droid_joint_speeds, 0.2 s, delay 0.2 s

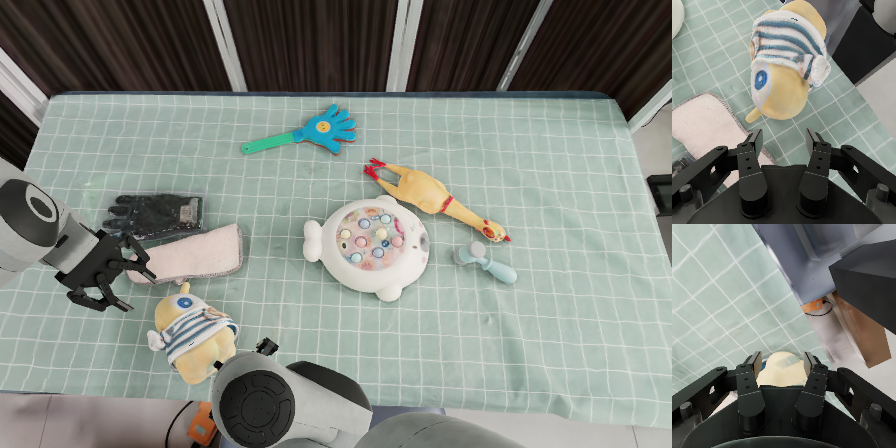R joints 10 6 42 -154 -23 176 150, 264 151 98, 16 26 -95, -85 52 0, 51. L joints -3 12 26 -135 -24 120 116, 398 359 98, -24 -39 -89, -86 52 0, 51. Camera 210 -11 854, 40 2 -91, 5 -100 -1

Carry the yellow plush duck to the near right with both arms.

[1.17, 0.43, -1.21, 0.32, -0.12, 0.27, 0.10, 0.40, 0.00, 0.20, -0.13, -0.10, -0.21, 0.26, 0.12, 0.40]
